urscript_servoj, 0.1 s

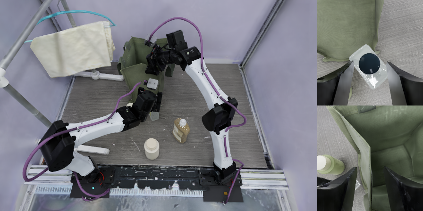R joints 29 125 139 -50 -36 -22, 441 44 289, 28 84 -47, 94 -33 -3, 47. L joints -51 86 58 1 -32 -15, 334 26 179, 88 -24 -40, -27 -96 -1, 59. Camera -146 -9 909, 52 0 -86, 2 -100 0
servoj([0.5093, 2.1871, 2.4226, -0.8660, -0.6330, -0.3775]) # right
rq_move(119) # right
servoj([-0.8979, 1.5051, 1.0054, 0.0119, -0.5632, -0.2621]) # left
rq_move(83) # left

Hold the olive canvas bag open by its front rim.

servoj([0.5163, 2.1875, 2.4402, -0.8701, -0.6313, -0.3852]) # right
servoj([-0.8976, 1.5029, 1.0071, 0.0191, -0.5625, -0.2608]) # left
rq_move(85) # left
